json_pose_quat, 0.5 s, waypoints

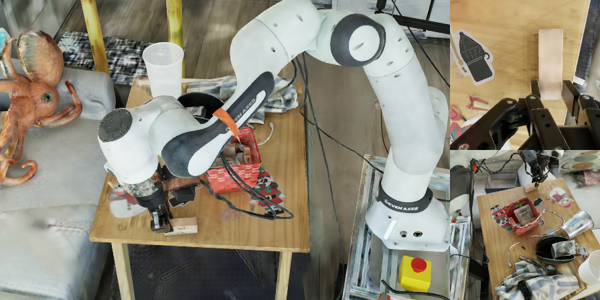R 513 322 36, -17 -17 -97, -35 93 -11, 31. Camera 173 1081 1066, 19 -69 -70, -96 -26 0
{"arm": {"position": [0.513, 0.322, 0.036], "rotation": [0.098, 0.172, -0.978, 0.071], "gripper": 0.031}}

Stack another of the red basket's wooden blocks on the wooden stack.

{"arm": {"position": [0.514, 0.320, 0.056], "rotation": [0.093, 0.172, -0.978, 0.071], "gripper": 0.040}}
